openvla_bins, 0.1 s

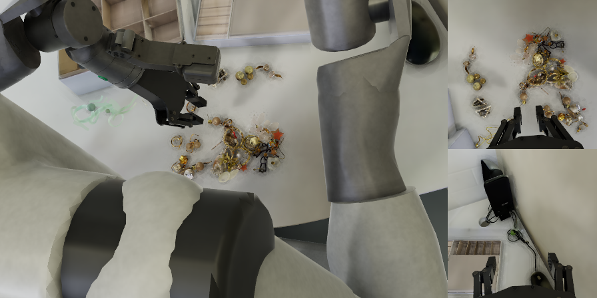R 156 -278 713, 23 -58 78, 94 -6 -32, 72. L -39 -56 893, 59 35 72, -17 93 -32, 22. Camera 813, -31 -35 -88

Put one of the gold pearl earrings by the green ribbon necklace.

128 128 128 128 128 128 255 129 128 129 128 128 128 75
